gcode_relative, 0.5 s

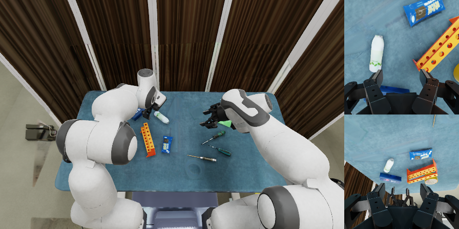R 447 -142 275, 22 65 -73, -95 31 0, 62. L 551 140 157, -1 -1 -100, -86 51 1, 65. Camera -91 20 1133, 55 0 -84, 1 -100 1

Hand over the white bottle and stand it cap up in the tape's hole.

T1 G91 G1 X2.1 Y2.0 Z-0.7 A0.6 B0.0 C0.0 S62.0
T2 G91 G1 X33.5 Y-14.9 Z-20.5 A0.0 B-0.2 C-4.8 S65.0
